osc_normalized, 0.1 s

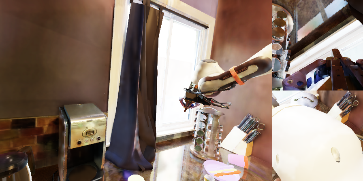R 580 -116 356, 45 -23 -86, 67 73 16, 0. Camera 50 619 538, 84 -54 -10, -54 -84 8

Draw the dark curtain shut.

[0.110, 0.073, 0.109, -0.047, -0.024, 0.139, 0.99]
